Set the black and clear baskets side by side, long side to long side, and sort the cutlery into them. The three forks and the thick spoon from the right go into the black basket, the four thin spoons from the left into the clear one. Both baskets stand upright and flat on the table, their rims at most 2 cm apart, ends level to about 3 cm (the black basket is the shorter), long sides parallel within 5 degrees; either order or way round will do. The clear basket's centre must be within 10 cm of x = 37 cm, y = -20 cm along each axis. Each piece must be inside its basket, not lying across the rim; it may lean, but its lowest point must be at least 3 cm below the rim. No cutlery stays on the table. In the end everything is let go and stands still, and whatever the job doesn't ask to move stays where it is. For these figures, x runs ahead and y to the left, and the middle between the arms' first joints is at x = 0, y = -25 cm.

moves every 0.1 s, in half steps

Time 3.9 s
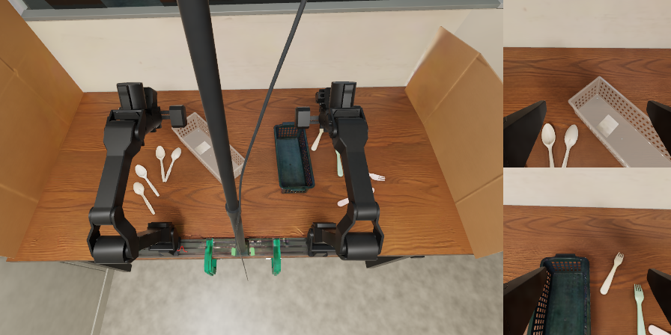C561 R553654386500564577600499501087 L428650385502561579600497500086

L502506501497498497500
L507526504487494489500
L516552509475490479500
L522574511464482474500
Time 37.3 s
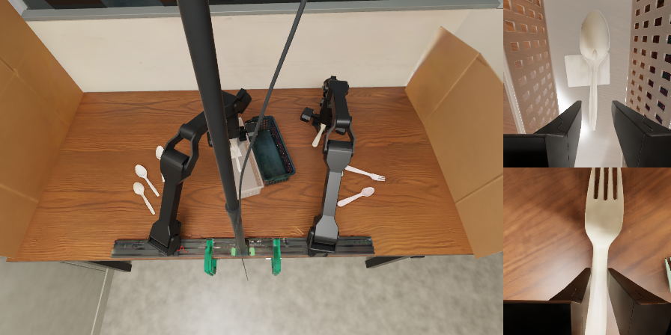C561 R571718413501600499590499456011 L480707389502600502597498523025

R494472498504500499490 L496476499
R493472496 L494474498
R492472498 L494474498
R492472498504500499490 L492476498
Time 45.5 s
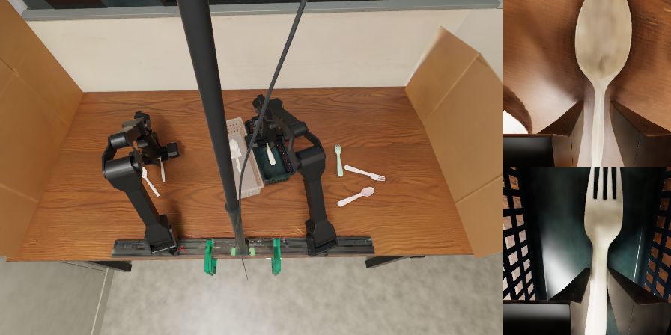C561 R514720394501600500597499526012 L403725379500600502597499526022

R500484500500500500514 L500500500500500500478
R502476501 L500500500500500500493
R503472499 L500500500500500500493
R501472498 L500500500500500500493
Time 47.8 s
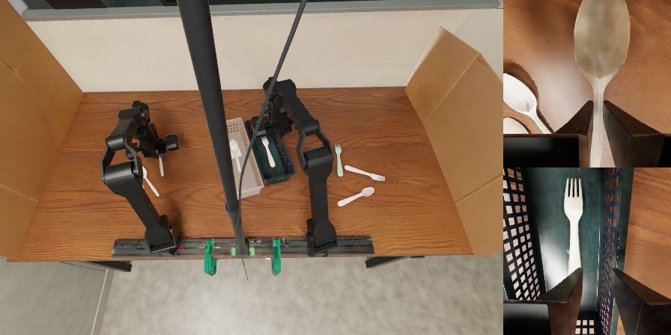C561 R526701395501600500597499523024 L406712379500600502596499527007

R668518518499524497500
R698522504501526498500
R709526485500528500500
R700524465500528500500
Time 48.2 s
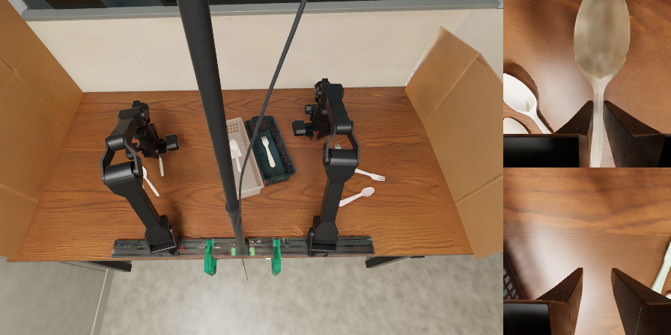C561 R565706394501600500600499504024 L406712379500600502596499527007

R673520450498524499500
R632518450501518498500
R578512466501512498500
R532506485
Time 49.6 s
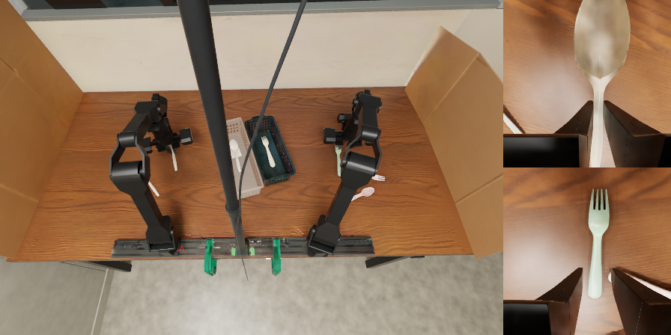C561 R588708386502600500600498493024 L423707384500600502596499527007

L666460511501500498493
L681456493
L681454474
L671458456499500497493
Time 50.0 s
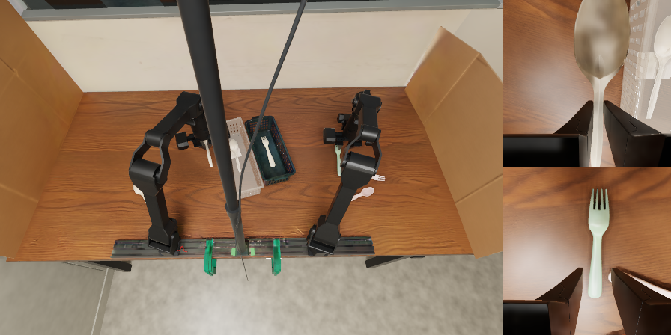C561 R588708386502600500600498493024 L459699381501600502596498527007

L652462445
L626466441
L594474448
L555486465
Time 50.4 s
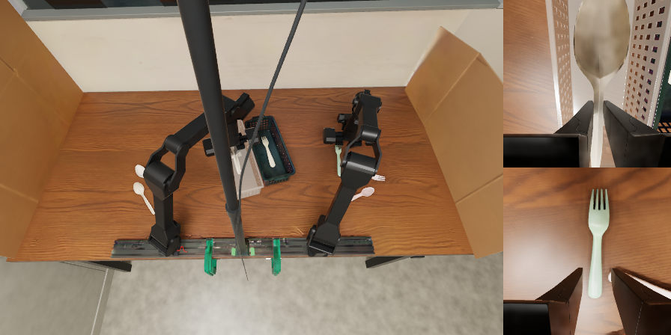C561 R588708386502600500600498493024 L481693371501600502596498527007

L519494485
hold
hold
hold
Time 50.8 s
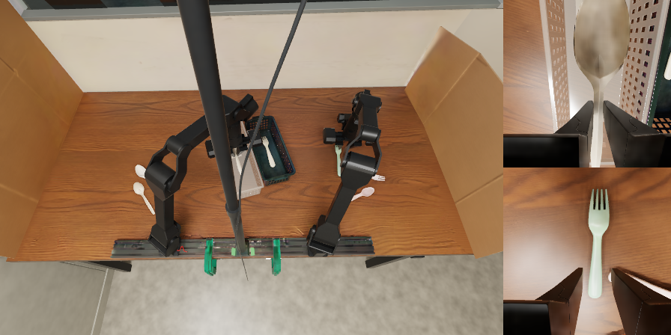C561 R588708386502600500600498493024 L483692369501600502596498528007

hold
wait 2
R503510499499500502512 L501512503
R501518498500500500512 L502524501
R501522496500500500505 L500530500
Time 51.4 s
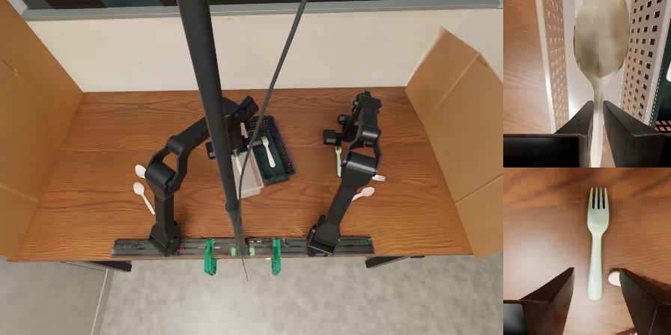C561 R588710385501600500600499492037 L483695369501600502596498528007

R501522496 L500532500
R501522498 L502530501
R503518499 L500526500
R501518498 L500524500
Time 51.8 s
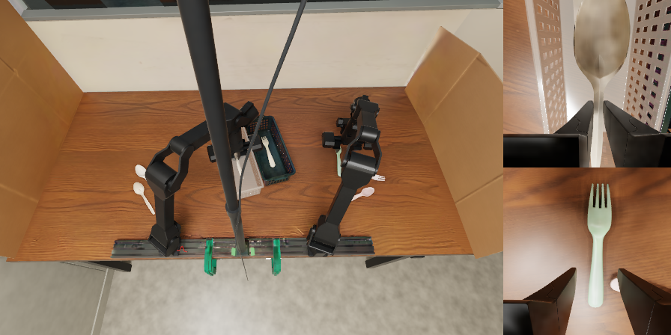C561 R588714385501600500600499492035 L483701370501600502596498528007

R501518498 L500528500
R501522496 L502532501
R501522496 L500530500
R501520498 L500526500
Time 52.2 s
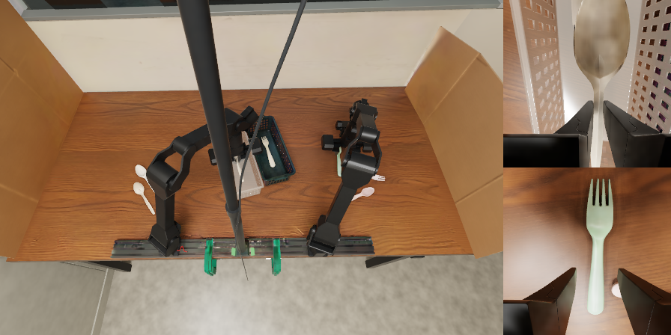C561 R588718384501600500600499492035 L483706370501600502596498528007

R501518498 L502524501
R501516498 L502522501
R501512498 L500518500
R501512498 L500516500
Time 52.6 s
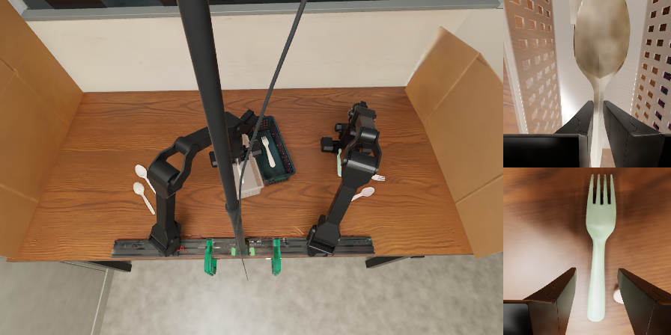C561 R588721384501600500600499492035 L484710370501600502596498528007

R501512498 L500516500
R501512498 L500516500
R501510498 L501514498
R501508498 L501512498
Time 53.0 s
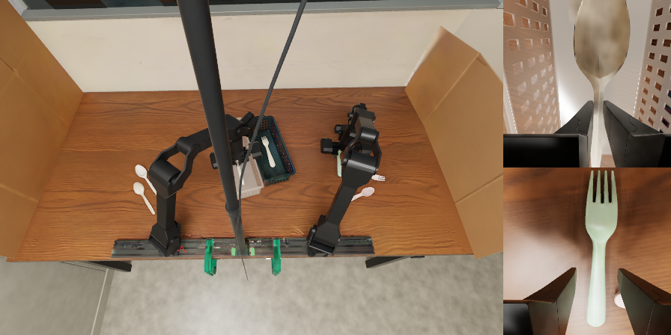C561 R588723384501600500600499492035 L484713370501600502596498527007

R501510498 L500512500
R500508500 L500510500
R501508498 L500510500
R501508498 L498510499
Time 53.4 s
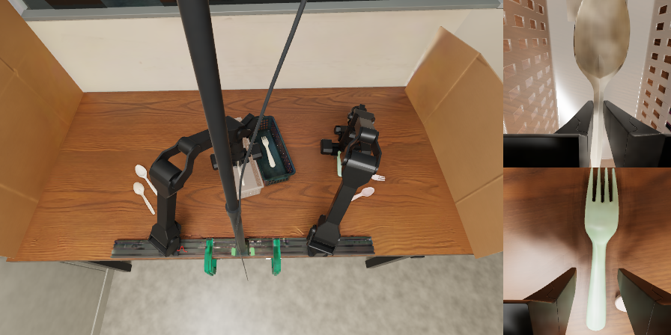C561 R588724384501600500600499492035 L484715370501600502596498527007

R501508498 L500510500
R500506500 L500512500
R500508500 L500512500
R500508500 L498512499
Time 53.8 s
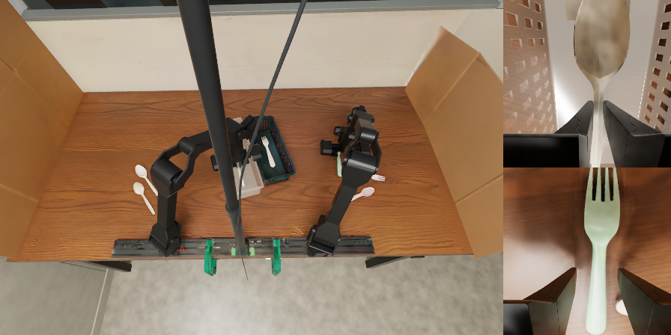C561 R588725384501600500600499492035 L484717370501600502596498527007

R501508498 L500510500
R501508498 L500510500
R501506498 L500508500
R499504497 L498504499
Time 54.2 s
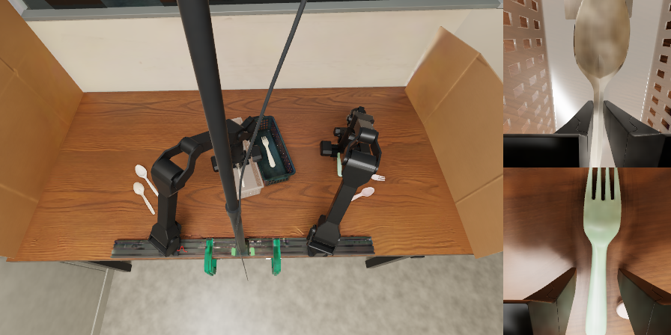C561 R588726383501600500600499492035 L484718370501600502596498527007

hold
hold
hold
hold
R499500502500498500465 L500498500501500498518
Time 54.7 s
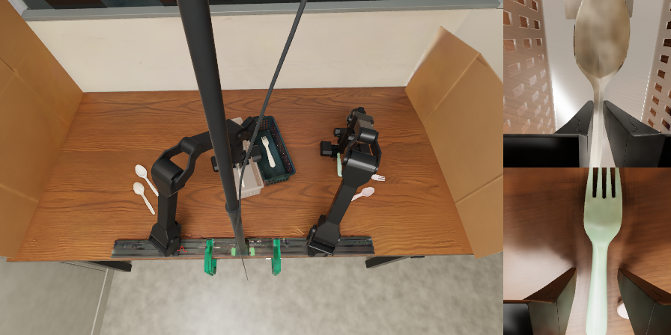C561 R588727383501600500600499492028 L484718370501600502596498527007

R500500500500498500465 L500496500501500498519
R502502501500500500479 L501486498498500499517
R500502500500500500489 L500476500
R500500500500500500489 L500472500
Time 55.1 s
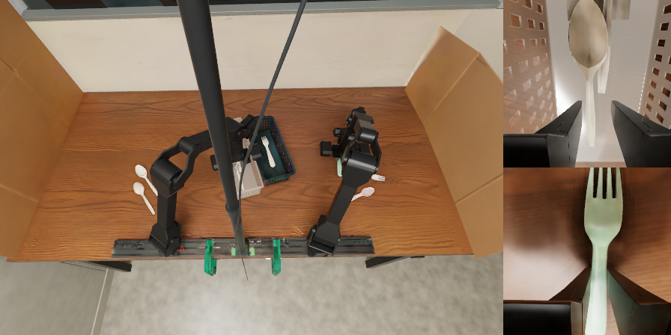C561 R588726383501600500600499493012 L484715370501600501596498528025

R500502500500500500489 L498474499
R500490500 L498472499
R498476499 L498472499
R498470499 L496474499
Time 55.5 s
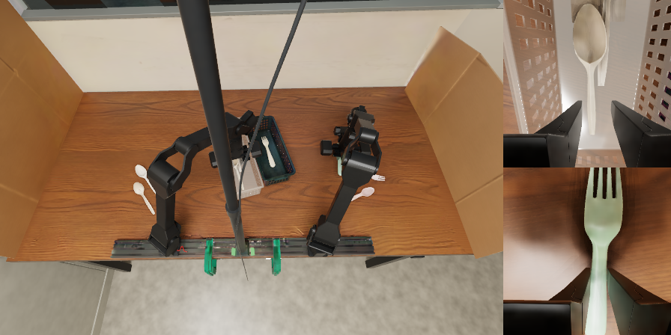C561 R588724383501600500600499493012 L483710370501600501596498528025

R497470501 L494474498
R496470501 L494472498
R495468503 L494472498
R496472501 L494474498
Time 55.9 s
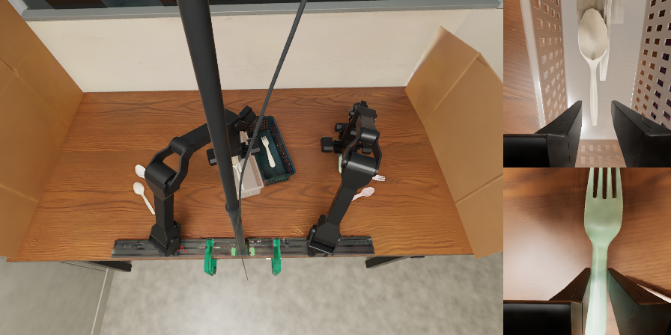C561 R588718383501600500600499493012 L482705369501600501596498528025

R494472500 L492476498
R490472499 L490474497
R489472501 L490476497
R496484501 L494486498
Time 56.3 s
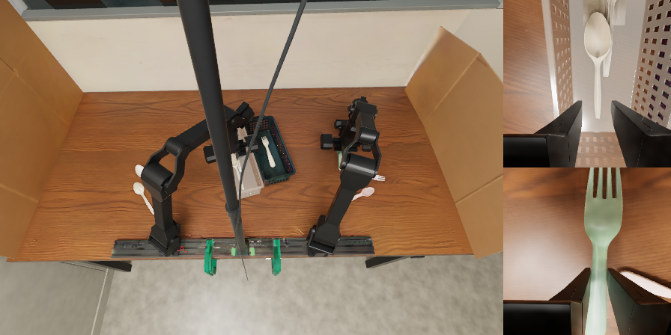C561 R586713383501600500600499493012 L480700369501600501596498528025

R500494500 L498496499
hold
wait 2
L492498504
L474500510502498501500
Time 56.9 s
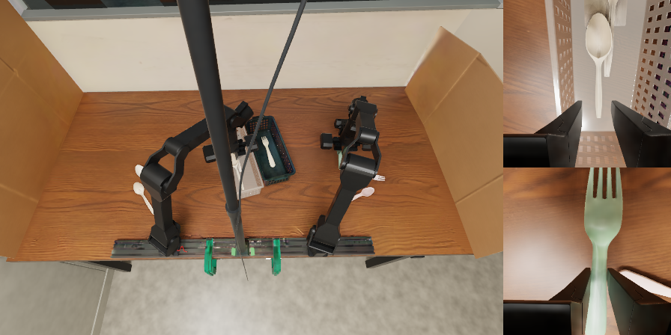C561 R586713383501600500600499493012 L480700369502600501596498528025

L445500520502496501500
L417500524500492500500
L390500524499490502500
L370500519499488502500
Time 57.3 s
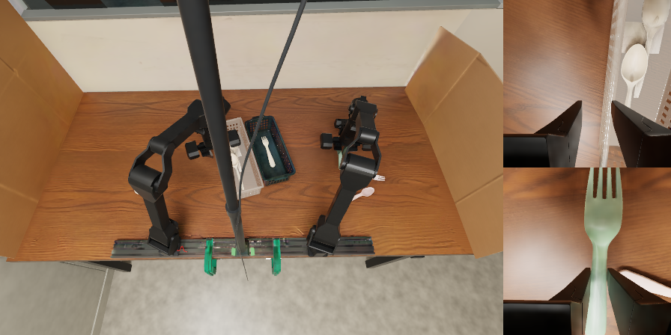C561 R586713383501600500600499493012 L461700374501600502594498534025

L356502511499488502500
L348504498502486501500
L342504481502486501500
L344506463499484502500
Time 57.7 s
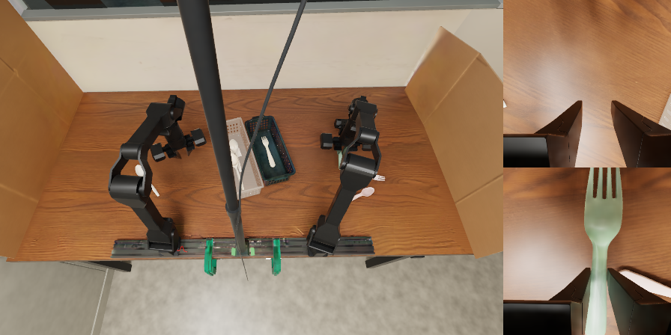C561 R586713383501600500600499493012 L430700372501600503590498543025

L353508449499486502500
L367510437499486502500
L383510427500486500500
L401510422500486500500
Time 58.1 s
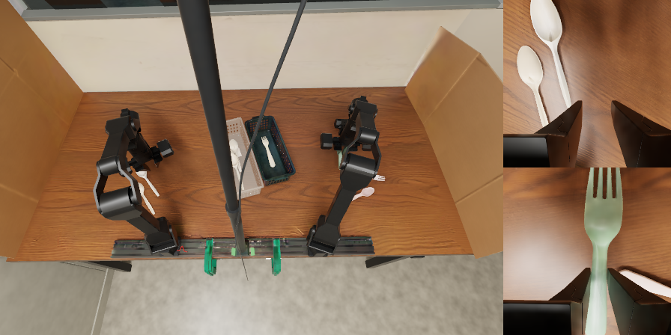C561 R586713383501600500600499493011 L407702361500600502586499551025

L417510425499488502500
L436510431499490502500
L452508441500492500500
L468508454
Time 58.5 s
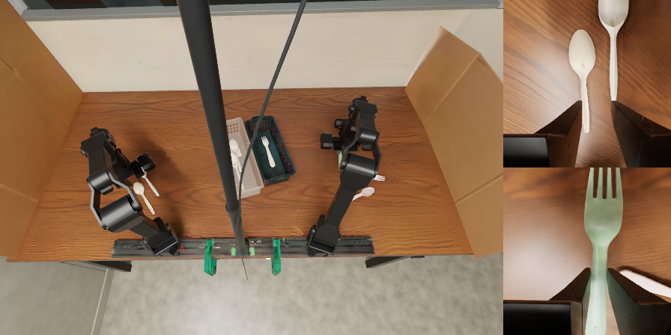C561 R586713383501600500600499493011 L392703346499600502582499558025

L483504474500496500500
L495502490
hold
hold
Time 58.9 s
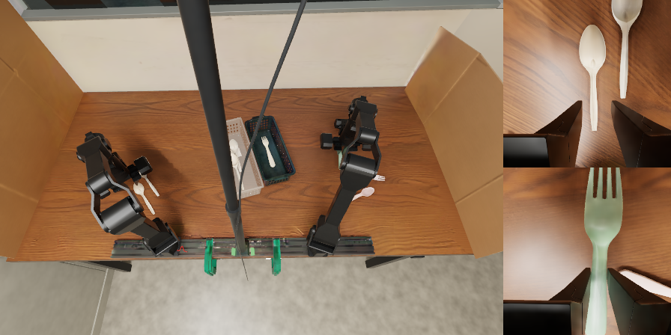C561 R586713383501600500600499493011 L390704344499600502581499558025

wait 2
R488498505500498500490
R460490514499494502490
R418482528500488500490
R380474533500484500490
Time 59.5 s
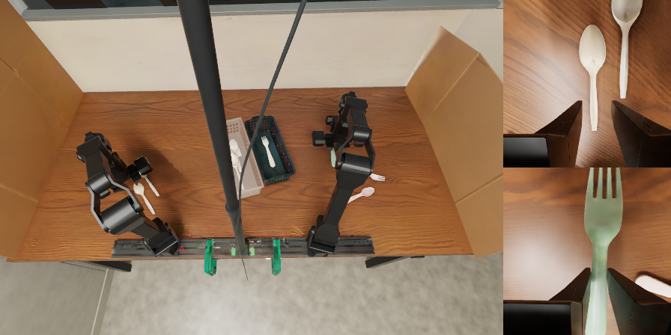C561 R575711387501600500600499499011 L390704344499600502581499558025

R348470529500480500490
R329466517499478502490
R322464500499476502490
R325464484499476502490
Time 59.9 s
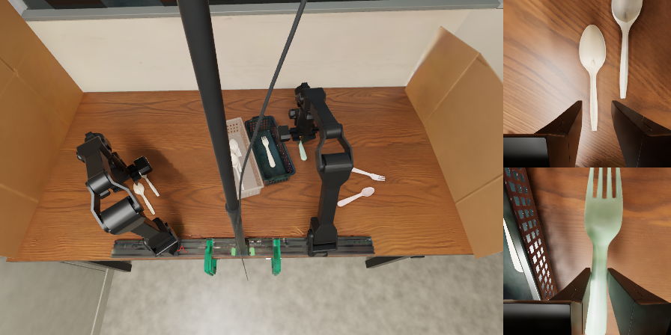C561 R541704389501600500599499515011 L390704344499600502581499558025

R338468469500478500490
R363472463500482500490
R398478465500486500490
R438484476500492500490
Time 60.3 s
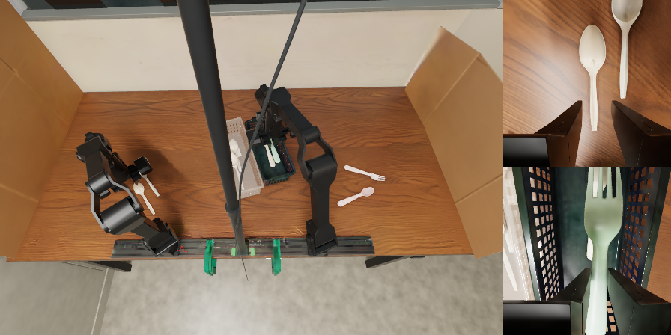C561 R516699383501600500596499526011 L390704344499600502581499558025

R476494490
hold
hold
hold
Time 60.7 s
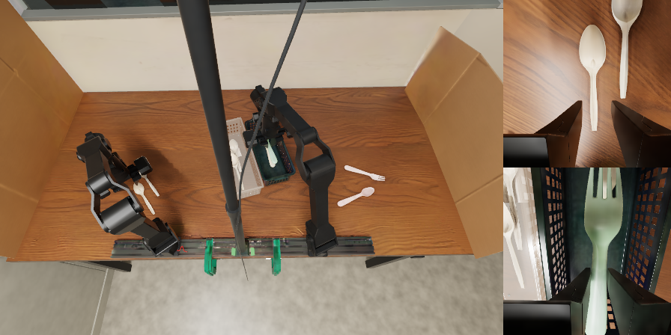C561 R514698382501600500596499527011 L390704344499600502581499558025

hold
R500512500 L501512498500500500511
R500524500 L501524498500498500511
R502530501 L503530497500498500506
